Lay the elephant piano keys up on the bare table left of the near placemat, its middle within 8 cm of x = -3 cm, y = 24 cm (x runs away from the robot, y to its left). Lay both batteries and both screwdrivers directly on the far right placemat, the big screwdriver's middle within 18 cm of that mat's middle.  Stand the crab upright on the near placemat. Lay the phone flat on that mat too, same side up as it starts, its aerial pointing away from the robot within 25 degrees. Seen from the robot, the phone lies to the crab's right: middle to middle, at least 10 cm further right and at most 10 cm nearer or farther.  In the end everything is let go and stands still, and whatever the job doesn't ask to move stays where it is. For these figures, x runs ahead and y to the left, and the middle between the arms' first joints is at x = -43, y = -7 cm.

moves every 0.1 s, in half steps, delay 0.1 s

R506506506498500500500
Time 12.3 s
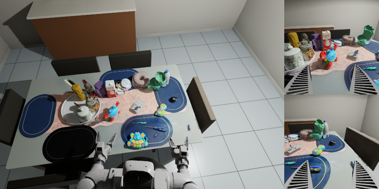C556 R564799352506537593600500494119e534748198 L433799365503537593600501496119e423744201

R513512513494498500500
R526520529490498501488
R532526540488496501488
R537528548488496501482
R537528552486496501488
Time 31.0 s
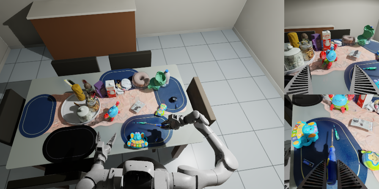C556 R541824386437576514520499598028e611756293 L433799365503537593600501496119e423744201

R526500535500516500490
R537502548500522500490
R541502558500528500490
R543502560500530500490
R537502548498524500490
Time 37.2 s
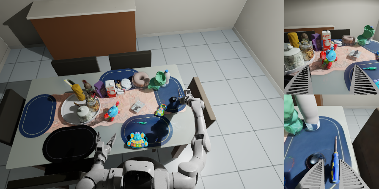C556 R586827455489576564598499517040e581764325 L433799365503537593600501496119e423744201

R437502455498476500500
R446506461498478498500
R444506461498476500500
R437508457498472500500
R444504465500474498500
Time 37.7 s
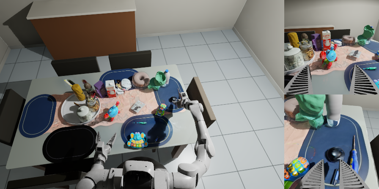C556 R572826445476576560593500538040e587766318 L433799365503537593600501496119e423744201

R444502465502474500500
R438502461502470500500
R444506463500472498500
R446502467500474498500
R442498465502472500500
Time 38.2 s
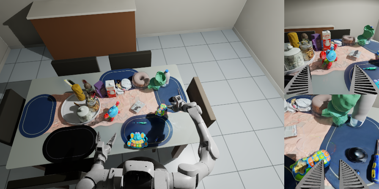C556 R558827436462577552581501558040e592766314 L433799365503537593600501496119e423744201

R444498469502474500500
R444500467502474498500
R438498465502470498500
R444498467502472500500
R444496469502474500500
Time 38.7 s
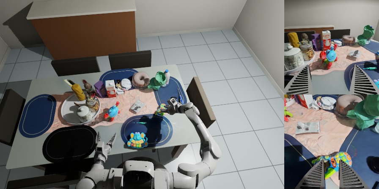C556 R543827427451576542565501576040e594765313 L433799365503537593600501496119e423744201

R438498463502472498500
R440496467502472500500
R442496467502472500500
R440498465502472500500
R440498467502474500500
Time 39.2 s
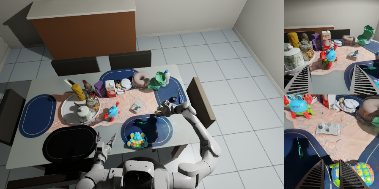C556 R530827418442576529546500589040e594764314 L433799365503537593600501496119e423744201

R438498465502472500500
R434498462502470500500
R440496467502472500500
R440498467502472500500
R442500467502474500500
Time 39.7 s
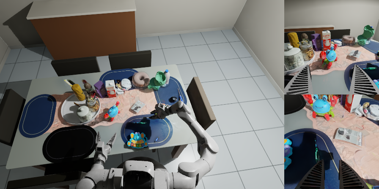C556 R515827410437576515524500597040e592763317 L433799365503537593600501496119e423744201

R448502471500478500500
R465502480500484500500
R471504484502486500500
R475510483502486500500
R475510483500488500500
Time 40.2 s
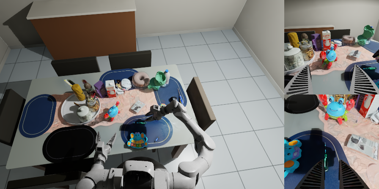C556 R507827405435576507511500599040e588763320 L433799365503537593600501496119e423744201

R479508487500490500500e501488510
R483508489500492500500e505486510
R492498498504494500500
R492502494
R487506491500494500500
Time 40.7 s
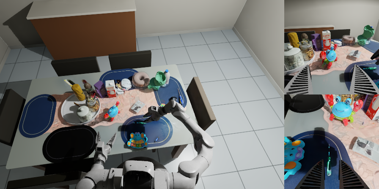C556 R503828403435576504505499600040e588761322 L433799365503537593600501496119e423744201

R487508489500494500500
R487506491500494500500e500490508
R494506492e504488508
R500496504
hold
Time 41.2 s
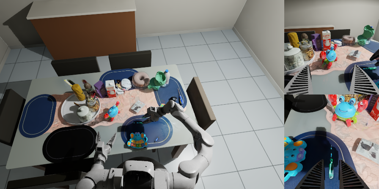C556 R501829402435576502502500600040e588761323 L433799365503537593600501496119e423744201

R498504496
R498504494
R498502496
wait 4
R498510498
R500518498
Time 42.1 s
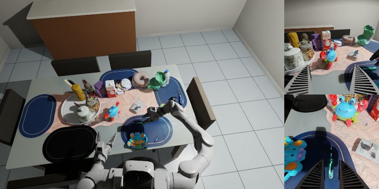C556 R501830402435576502502499600040e588761323 L433799365503537593600501496119e423744201

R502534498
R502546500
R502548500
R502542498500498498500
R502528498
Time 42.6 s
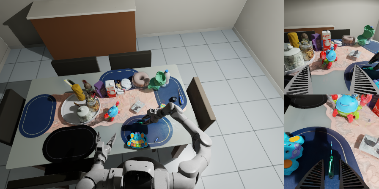C556 R501838402435576501502500600040e586763322 L433799365503537593600501496119e423744201

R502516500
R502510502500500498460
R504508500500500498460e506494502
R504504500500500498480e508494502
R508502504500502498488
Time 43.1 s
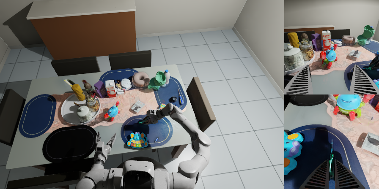C556 R501841401435576501501500600013e585763323 L433799365503537593600501496119e423744201

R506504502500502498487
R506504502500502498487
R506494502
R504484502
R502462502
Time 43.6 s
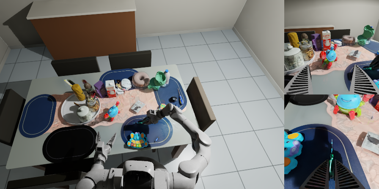C556 R501840401436576501501500600013e586763323 L433799365503537593600501496119e423744201

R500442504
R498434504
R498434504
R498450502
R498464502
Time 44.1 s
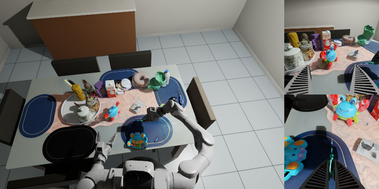C556 R502827402436577501502500600013e589758324 L433799365503537593600501496119e423744201

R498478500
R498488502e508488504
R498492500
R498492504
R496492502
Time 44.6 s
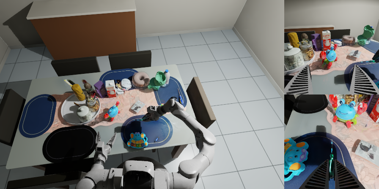C556 R502825401436577501502500600013e590756325 L433799365503537593600501496119e423744201

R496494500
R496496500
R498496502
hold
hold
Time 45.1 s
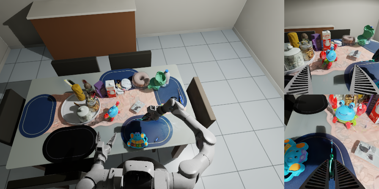C556 R502825402436577501502500600013e591756324 L433799365503537593600501496119e423744201

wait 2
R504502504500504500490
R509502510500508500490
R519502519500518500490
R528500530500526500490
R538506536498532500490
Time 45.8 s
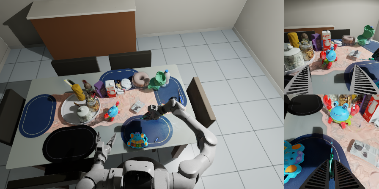C556 R503824405435576508510498599013e592756323 L433799365503537593600501496119e423744201

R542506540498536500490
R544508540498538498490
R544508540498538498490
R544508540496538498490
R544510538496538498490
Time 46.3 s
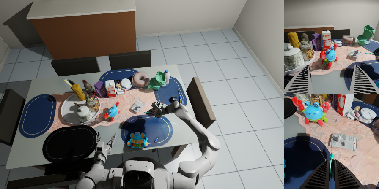C556 R514823418442576530545499589013e594759319 L433799365503537593600501496119e423744201

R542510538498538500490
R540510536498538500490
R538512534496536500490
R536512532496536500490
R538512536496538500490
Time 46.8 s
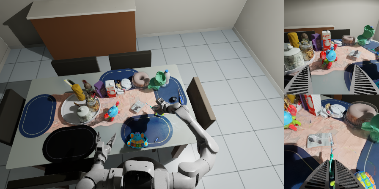C556 R525822430456575549573498568013e590764318 L433799365503537593600501496119e423744201

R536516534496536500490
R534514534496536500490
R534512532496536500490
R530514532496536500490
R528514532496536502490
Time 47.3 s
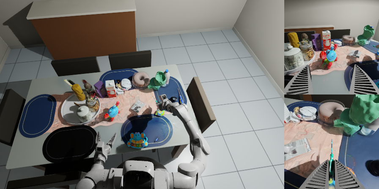C556 R536823442476576561592498539013e577770321 L433799365503537593600501496119e423744201

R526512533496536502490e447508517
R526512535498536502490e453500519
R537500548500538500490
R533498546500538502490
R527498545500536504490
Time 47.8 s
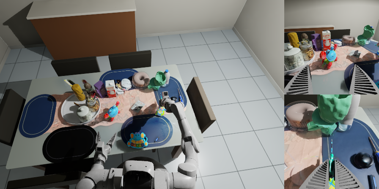C556 R544824451496576564600498509013e564771325 L433799365503537593600501496119e423744201

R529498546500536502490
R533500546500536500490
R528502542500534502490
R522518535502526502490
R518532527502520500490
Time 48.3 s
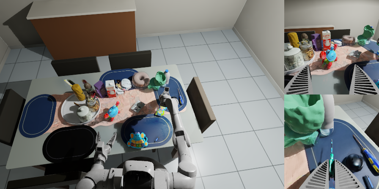C556 R553826462516576563597500475013e550765332 L433799365503537593600501496119e423744201

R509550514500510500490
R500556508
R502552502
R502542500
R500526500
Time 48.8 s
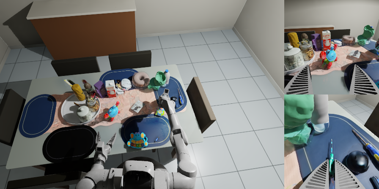C556 R554839464519576562596500471013e546763334 L433799365503537593600501496119e423744201

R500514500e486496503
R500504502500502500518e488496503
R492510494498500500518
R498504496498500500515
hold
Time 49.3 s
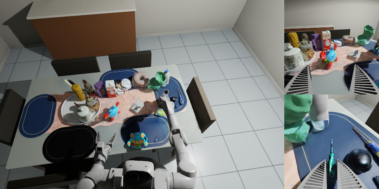C556 R554840465520576562595500470028e545763334 L433799365503537593600501496119e423744201

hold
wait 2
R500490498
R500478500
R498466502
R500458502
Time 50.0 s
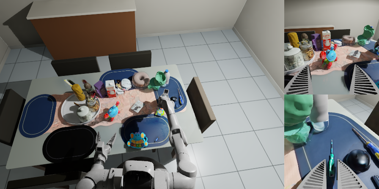C556 R554837464520577561595500470028e545762334 L433799365503537593600501496119e423744201

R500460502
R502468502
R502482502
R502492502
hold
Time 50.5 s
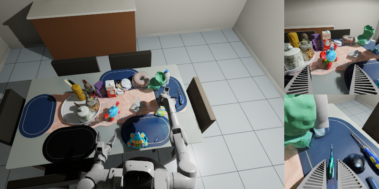C556 R554831464520577561595500470028e545762334 L433799365503537593600501496119e423744201

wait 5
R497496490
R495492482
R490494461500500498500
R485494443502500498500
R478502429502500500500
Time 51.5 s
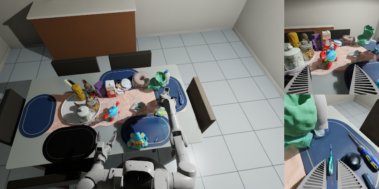C556 R553826459521575563595499469028e544768329 L433799365503537593600501496119e423744201

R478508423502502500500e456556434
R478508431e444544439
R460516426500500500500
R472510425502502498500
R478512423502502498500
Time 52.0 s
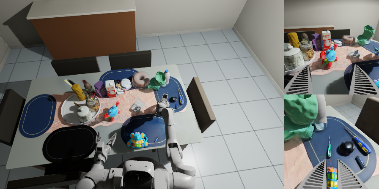C556 R548825442523573564594499467028e536779314 L433799365503537593600501496119e423744201

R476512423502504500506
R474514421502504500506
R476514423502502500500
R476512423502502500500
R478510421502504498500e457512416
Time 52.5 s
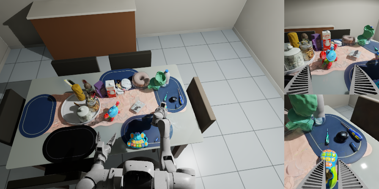C556 R544826424526570566593499464033e527786295 L433799365503537593600501496119e423744201

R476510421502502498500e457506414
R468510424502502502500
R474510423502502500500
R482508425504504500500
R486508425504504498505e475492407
